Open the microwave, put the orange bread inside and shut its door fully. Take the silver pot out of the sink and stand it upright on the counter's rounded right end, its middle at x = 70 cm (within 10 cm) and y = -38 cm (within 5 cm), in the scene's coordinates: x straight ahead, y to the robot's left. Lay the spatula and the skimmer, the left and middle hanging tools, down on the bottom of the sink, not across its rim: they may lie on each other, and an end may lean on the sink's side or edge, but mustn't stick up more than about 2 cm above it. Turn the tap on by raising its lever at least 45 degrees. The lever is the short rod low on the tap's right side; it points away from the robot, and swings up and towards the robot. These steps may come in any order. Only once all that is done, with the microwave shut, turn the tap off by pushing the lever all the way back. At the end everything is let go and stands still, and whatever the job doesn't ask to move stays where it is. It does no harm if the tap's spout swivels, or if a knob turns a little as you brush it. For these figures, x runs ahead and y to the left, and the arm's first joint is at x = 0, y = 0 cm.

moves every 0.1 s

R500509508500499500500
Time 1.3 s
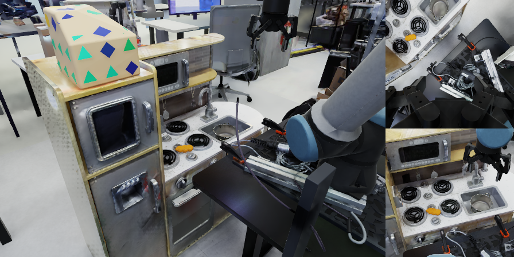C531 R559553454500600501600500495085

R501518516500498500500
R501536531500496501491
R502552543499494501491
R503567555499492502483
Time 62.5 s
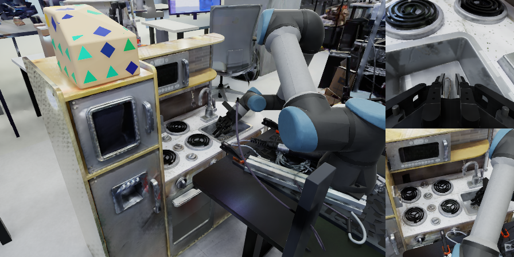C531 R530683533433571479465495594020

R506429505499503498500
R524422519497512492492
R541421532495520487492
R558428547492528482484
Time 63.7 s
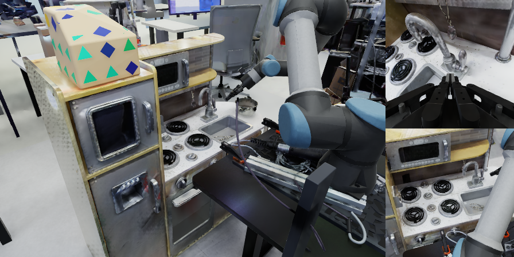C531 R545645563424564489515533593001

R487493518490508514499
R492496511494505509499
R495498507496503505499
R498499503498501503499
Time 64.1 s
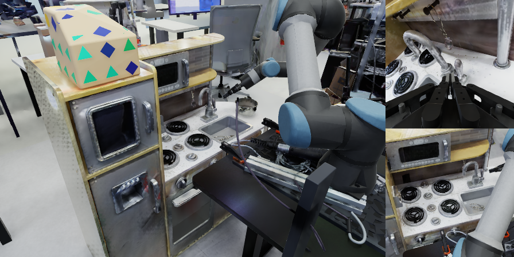C531 R542643566418557490516540590001

hold
hold
hold
hold
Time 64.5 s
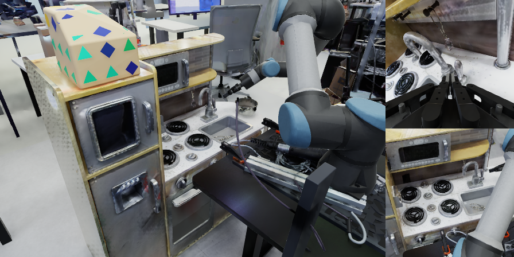C531 R542643567418556489516541590001

hold
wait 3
R491506499
R482513498
R472517501499501500499
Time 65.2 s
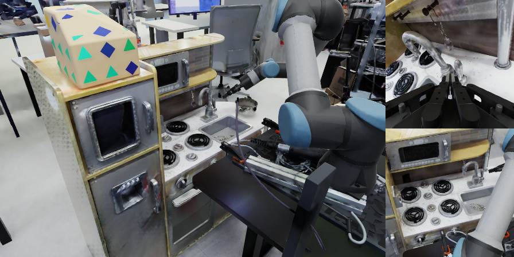C531 R541644567418556489516541590001

R465520505
R462518514
R462516521
R465516525
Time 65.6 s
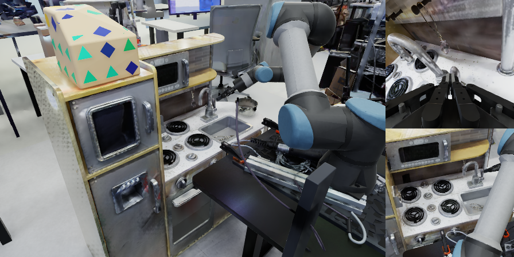C531 R534648569417556489517542589001

R468518527
R474517522
R479516517
R485512512
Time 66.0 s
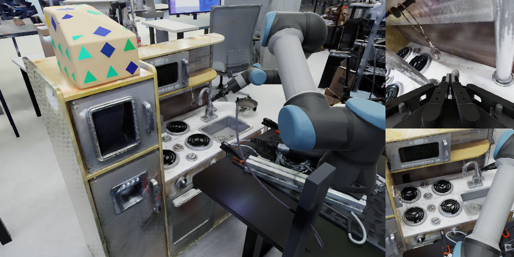C531 R527652575417555490517542589001

R489509508
R492507505
R494505503
R495504502
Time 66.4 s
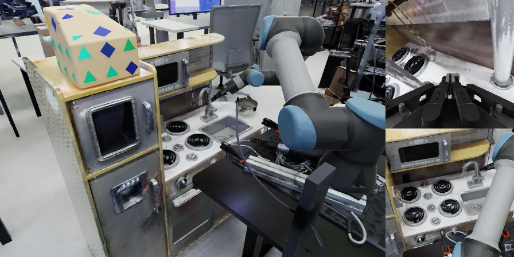C531 R525655577417555490517542589001

R496502501
R497501500
R497500500
R498500499
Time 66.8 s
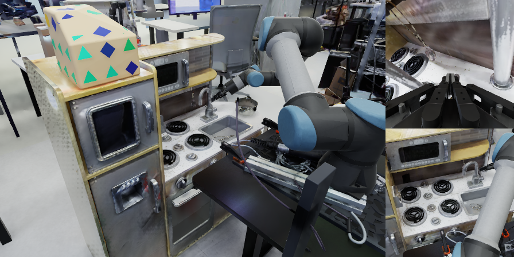C531 R525655577417555490517542589001

R498500499
hold
R505490500
R512479501
R521465502
R530453503
R543454496503499497516
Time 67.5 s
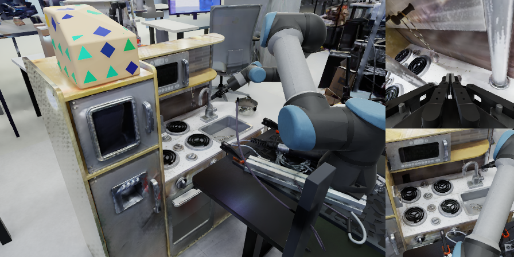C531 R528649577417555489517542589001

R554458489506498495516
R560473479509497492536
R563487472512497490536
R555496472511497491532
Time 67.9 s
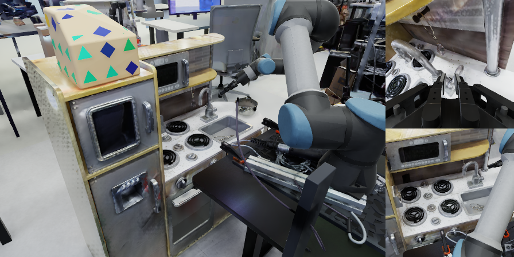C531 R541642573421560491517536592024

R546501475510498492529
R535502481508498494519
R526502486506499495513
R518500491504499497505
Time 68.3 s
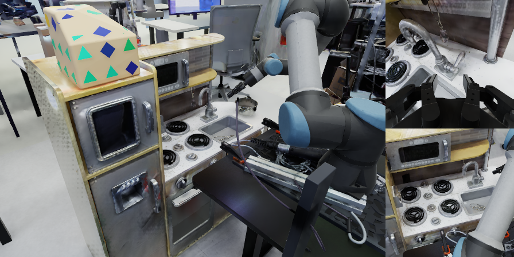C531 R549643568424565494517528594048

R512499495503499498500
R508498497
R505498499
R504497500
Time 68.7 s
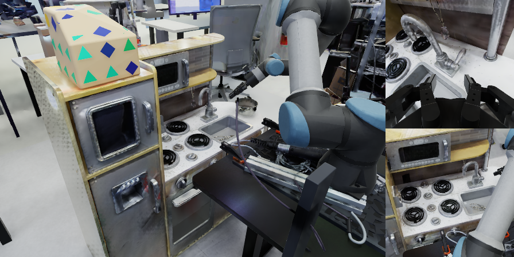C531 R551643567425566495517527595050

R504497500
R503497500
R503498500
hold
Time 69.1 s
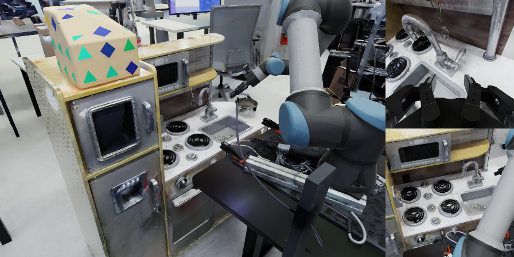C531 R552643567425566495517526595050

hold
hold
hold
hold
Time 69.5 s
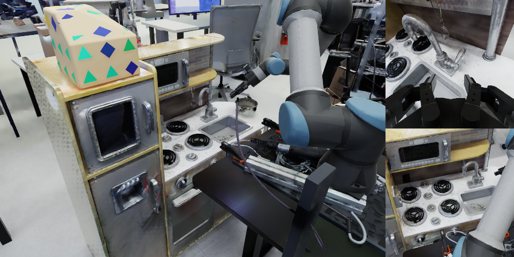C531 R552643567425566495517526595050

hold
hold
hold
hold
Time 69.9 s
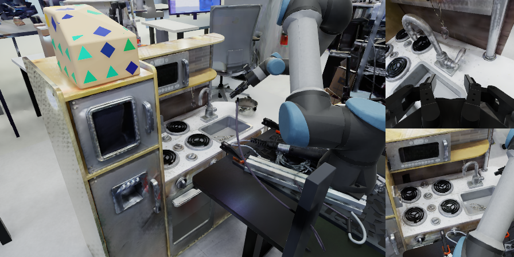C531 R552643567425566495517526595050

hold
hold
hold
hold
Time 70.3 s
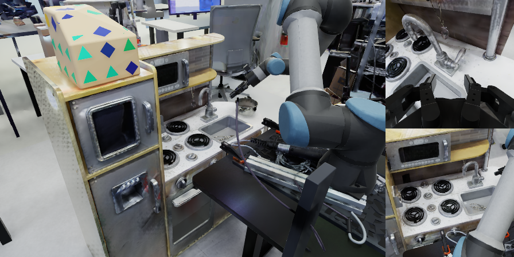C531 R552643567425566495517526595050

done
